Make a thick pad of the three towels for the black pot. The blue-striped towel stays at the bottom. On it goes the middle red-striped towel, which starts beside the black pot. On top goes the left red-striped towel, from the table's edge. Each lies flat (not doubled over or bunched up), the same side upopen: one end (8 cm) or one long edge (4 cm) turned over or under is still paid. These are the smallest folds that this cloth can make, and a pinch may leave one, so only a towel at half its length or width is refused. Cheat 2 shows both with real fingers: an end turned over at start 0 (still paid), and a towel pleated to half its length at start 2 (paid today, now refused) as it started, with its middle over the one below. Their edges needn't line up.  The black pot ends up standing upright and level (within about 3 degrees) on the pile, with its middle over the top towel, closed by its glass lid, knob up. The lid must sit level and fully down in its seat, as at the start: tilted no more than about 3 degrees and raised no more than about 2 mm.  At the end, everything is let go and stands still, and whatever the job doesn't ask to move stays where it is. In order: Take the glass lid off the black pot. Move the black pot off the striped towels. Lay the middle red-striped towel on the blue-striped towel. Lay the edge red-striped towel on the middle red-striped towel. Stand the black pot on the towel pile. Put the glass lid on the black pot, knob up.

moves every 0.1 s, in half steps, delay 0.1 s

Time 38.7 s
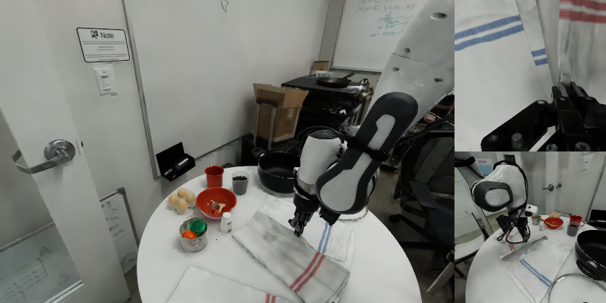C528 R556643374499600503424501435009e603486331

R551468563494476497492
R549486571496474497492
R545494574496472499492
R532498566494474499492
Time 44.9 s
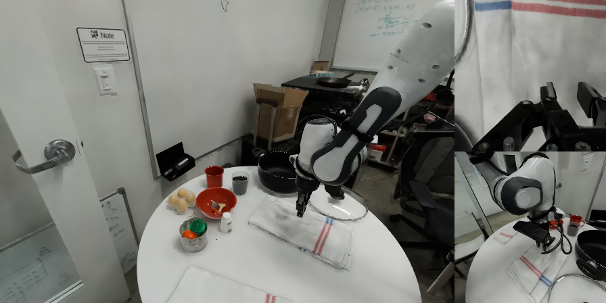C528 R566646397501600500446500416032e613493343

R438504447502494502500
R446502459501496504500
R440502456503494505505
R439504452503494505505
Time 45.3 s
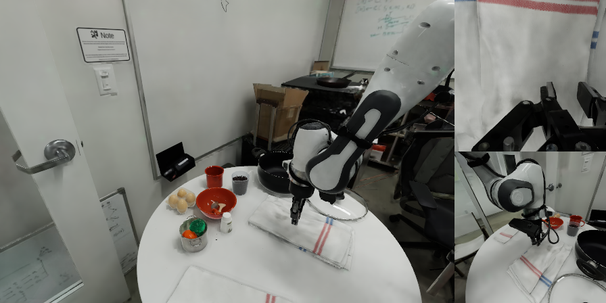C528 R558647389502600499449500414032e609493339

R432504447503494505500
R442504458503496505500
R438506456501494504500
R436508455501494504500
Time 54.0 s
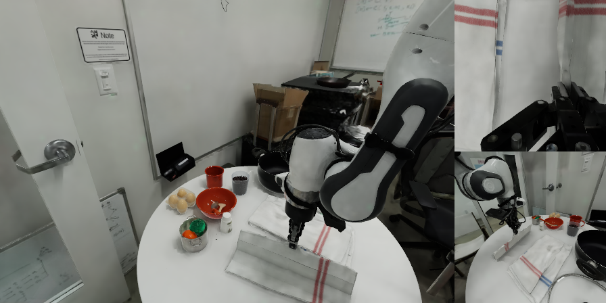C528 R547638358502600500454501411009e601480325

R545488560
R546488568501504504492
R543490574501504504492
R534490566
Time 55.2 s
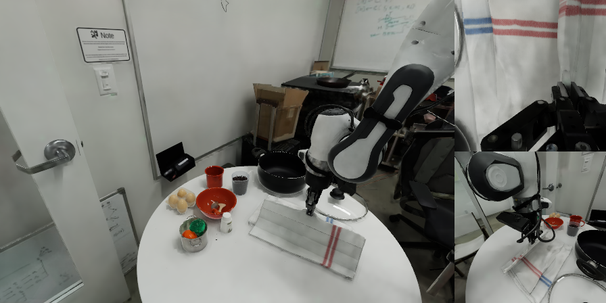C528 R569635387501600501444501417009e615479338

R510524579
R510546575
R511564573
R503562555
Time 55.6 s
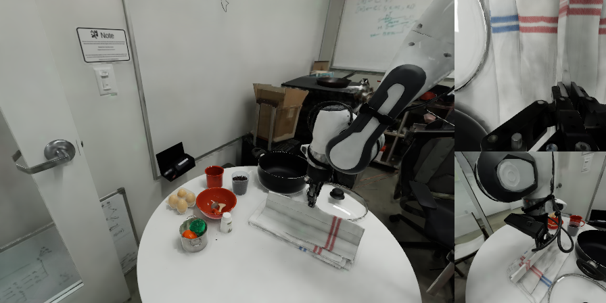C528 R574636397501600501442502419009e618482342

R500570551
R497570544
R495566544
R492558539
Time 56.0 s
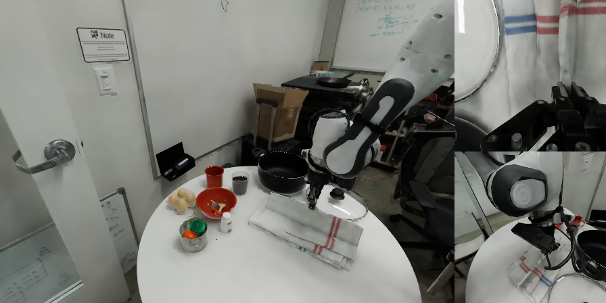C528 R577643402502600501442502419009e619489346

R489554533
R487548528
R484544524
R484540522
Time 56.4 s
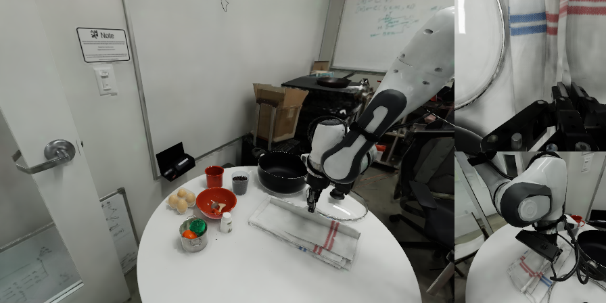C528 R578649404502600501442501419009e620494348

R484538522
R486536522
R487538520
R487540516
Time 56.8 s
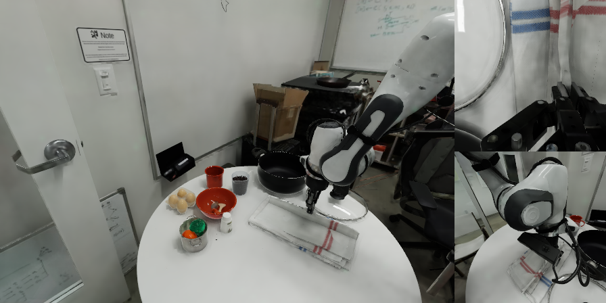C528 R578651406501600501442502419009e619497348

R488538512
R488532512
R486524514
R485518516
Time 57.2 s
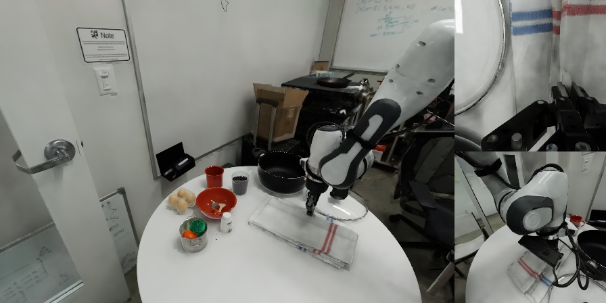C528 R579654406502600501442501419009e619499349

R485516516
R486514514
R488514512
R492510511
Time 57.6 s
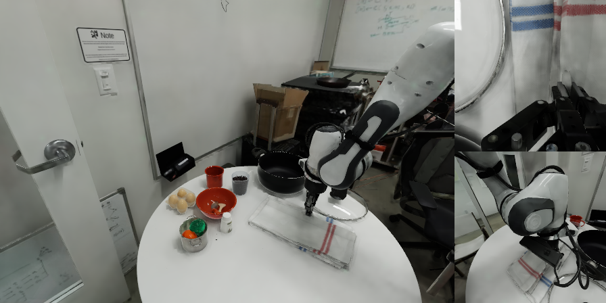C528 R578655407501600501443501418009e620501349

R495506507
R497502504
hold
R498496498
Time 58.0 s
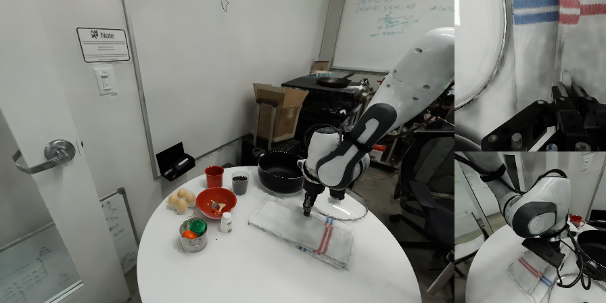C528 R577657408500600501443501418009e620503350

R500496498
R500496498
R502496498
R502496498
R503496496
R502496498
R502496498
R503496496500502500523
R503496496500502500523
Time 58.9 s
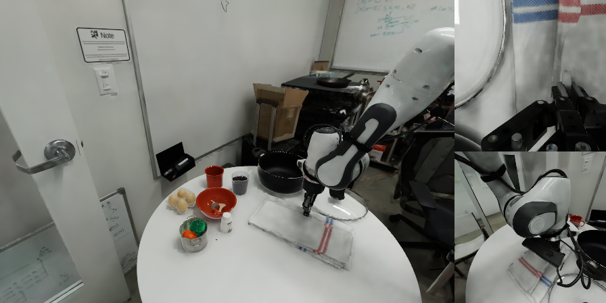C528 R576657408500600501443500418009e620503350

R503496496500502500522
R503496496500502500511
R503496496
R503496496
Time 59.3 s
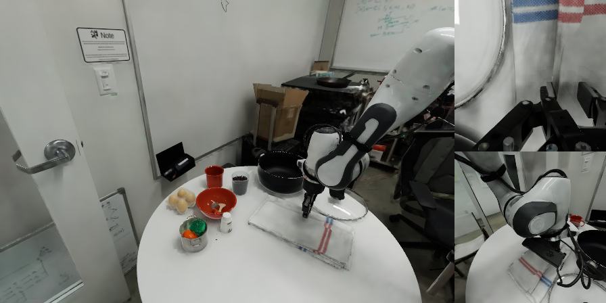C528 R577657408500600501443500418032e620503350

R502496498
hold
hold
hold
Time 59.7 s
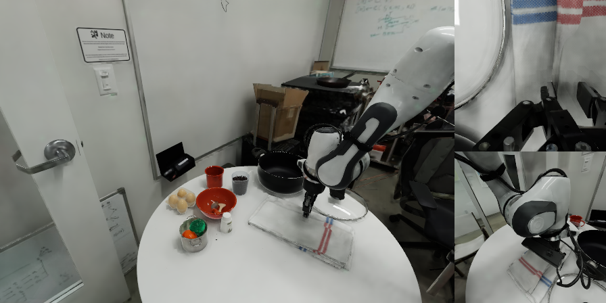C528 R577656408500600500443500418031e620503350

hold
hold
hold
R500476502
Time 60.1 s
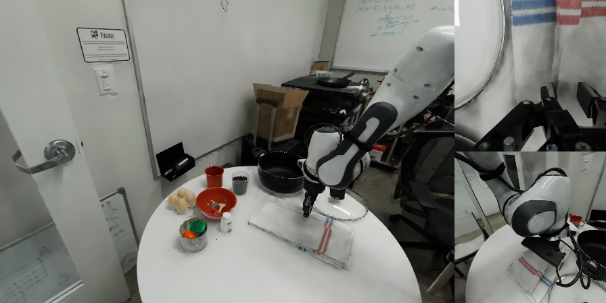C528 R577656407500600500443500418031e620501350

R500450502
R496410512
R495380521
R493366533
R491362543
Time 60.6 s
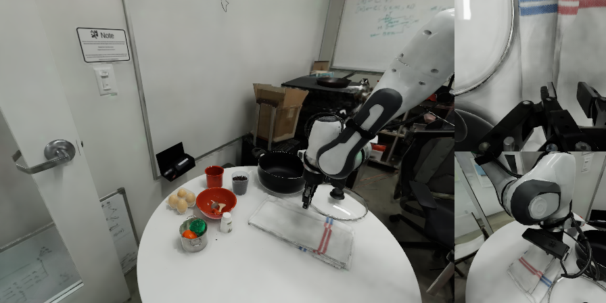C528 R576645411499600502442501418031e621494349

R489396545496488499500
R486432546494476499500
R482472550496460499500
R478500559496452499500
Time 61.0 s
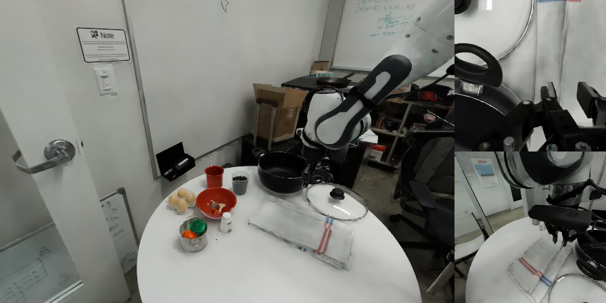C528 R574628418500600502446502416031e624485347

R474520571498446502500
R471534580498446502500
R475538567500460502500
R475540567500464502500
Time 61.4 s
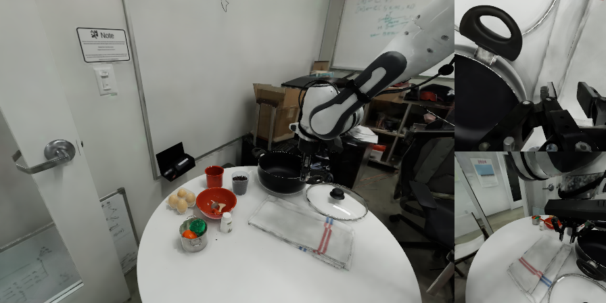C528 R573626425501600500466501406031e626488350

R474538561500464502500
R474534559500466502500
R477530553500472502500
R480530547500476502500
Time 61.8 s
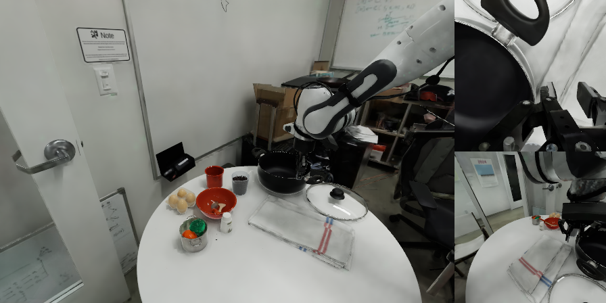C528 R571628431500600500480500402031e626496352

R483528544500478502500
R485526540500478502500
R486526538500480500500
R488524539500480500500
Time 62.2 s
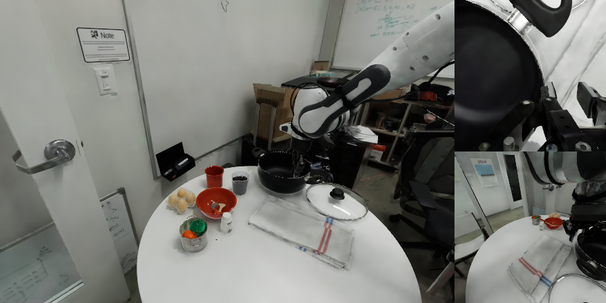C528 R569629435500600500488500401031e626501353

R486524536502482502500
R489524531502484502500
R492522525502488502500
R495520519500492502500
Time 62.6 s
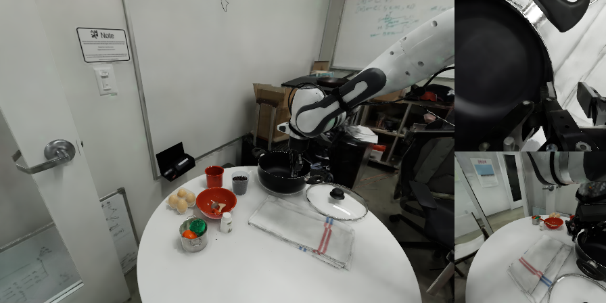C528 R568630438500600500494500400031e626505353

R495518515500492502500
R495516515500494500500
R496516514500494500500
R495514515
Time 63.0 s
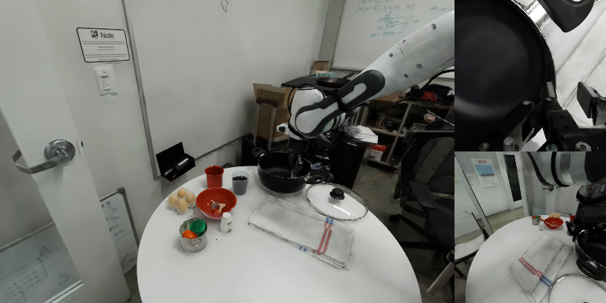C528 R568631438501600500496500400031e626507354

R493506517
R493496517
R494490513
R497488508
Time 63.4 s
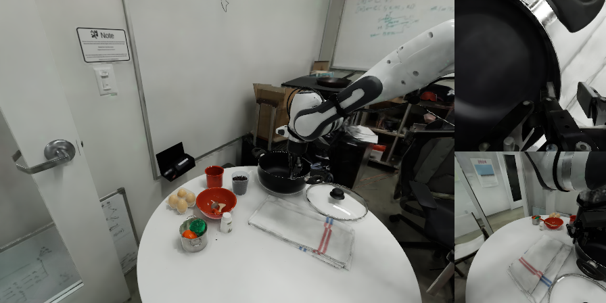C528 R568634439500600500498500400031e626511354

R498492502
R500496498
R501500496
R503500494
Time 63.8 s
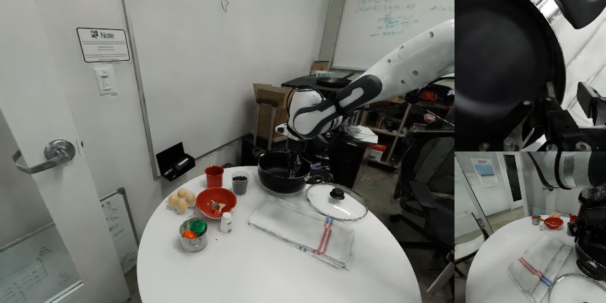C528 R567633440500600500497500400031e626511354

R501500496
R501500496
R501500496
R501500496
R501500496
R501500496
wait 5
R502520500
R504544499
R504562501
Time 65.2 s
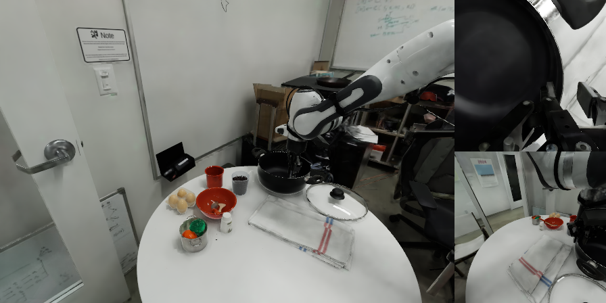C528 R567634440500600500498500400031e626512354

R501574504
R498564512
R493548519
R490530523506500503500
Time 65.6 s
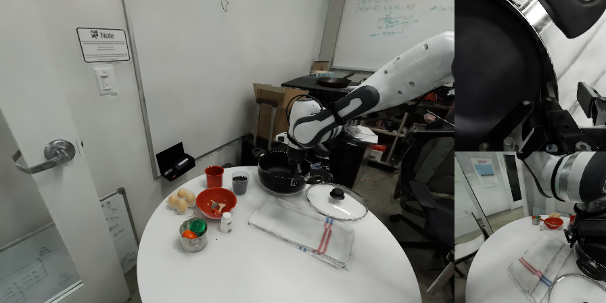C528 R569641437501600498497498400031e626517353

R490516525506498503500
R492510523506498503500
R493508519
R495510515504500503470
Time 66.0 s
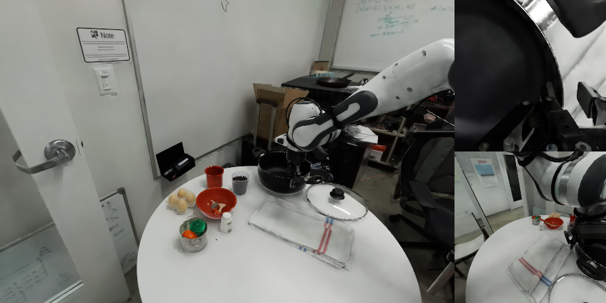C528 R568643438500600498497498400031e626520353

R495510515504500503470
R496510514504500503473
R494506513504500501483
R495502507502500500493
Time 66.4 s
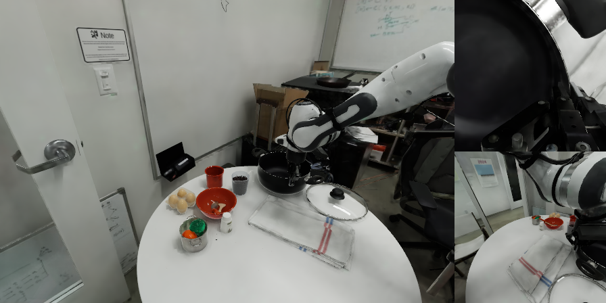C528 R568644439500600499497499400005e626522353

R495502503
hold
hold
hold
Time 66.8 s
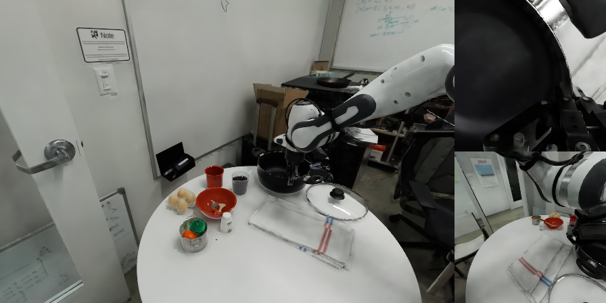C528 R568644440500600500498500400003e625523352

hold
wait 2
R500482500504500501497
R496464501506500501497
R495432503508500501497
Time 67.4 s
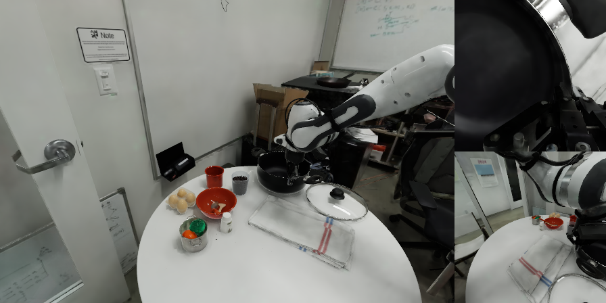C528 R567644440500600501498501400003e625523352

R496400501
R497382467
R499370431
R503386405
